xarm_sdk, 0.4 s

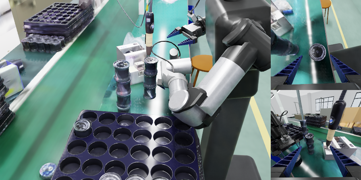R 194 -288 271, 85 49 -18, 50 -86 0, 103. L 182 -96 93, -11 -63 -77, -99 17 0, 103. Camera 295 987 838, 6 -82 -57, -100 -8 0
right.set_servo_cartesian([194.3, -288.1, 271.0, -180.0, -79.9, 30.1])
right.set_gripper_position(847)
left.set_servo_cartesian([181.6, -95.9, 93.0, -179.8, -40.1, -99.8])
left.set_gripper_position(846)

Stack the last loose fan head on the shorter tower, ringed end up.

right.set_servo_cartesian([194.4, -288.1, 271.0, -179.8, -79.9, 29.9])
right.set_gripper_position(848)
left.set_servo_cartesian([178.1, -97.5, 89.8, -180.0, -40.3, -100.2])
left.set_gripper_position(850)
